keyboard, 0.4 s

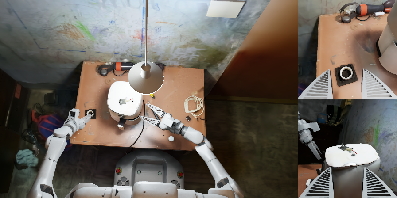R 1 1343 393, -85 18 50, 46 -23 86, 69. L -391 1476 410, 12 80 59, 98 0 -20, 67. Camera 1616, 1 94 33, 100 -2 0

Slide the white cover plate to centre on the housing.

R> d16 r3 s10
